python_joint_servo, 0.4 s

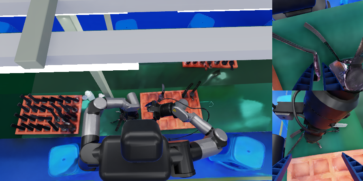R joints -17 -61 27 -121 91 -57 38, 279 -87 172, 5 71 -70, 100 -6 0, 102. L joints -80 23 -96 -77 -88 -72 30, 256 45 37, -28 15 -95, 21 97 10, 16. Camera 28 -13 1344, 35 0 -94, -2 -100 -1
right.servo_j([-0.299, -1.073, 0.479, -2.108, 1.597, -1.003, 0.665])
right.gripper.move(0.102)
left.servo_j([-1.393, 0.394, -1.683, -1.352, -1.536, -1.257, 0.515])
left.gripper.move(0.016)

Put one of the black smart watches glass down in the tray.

left.servo_j([-1.489, 0.472, -1.663, -1.495, -1.471, -1.293, 0.453])
left.gripper.move(0.000)
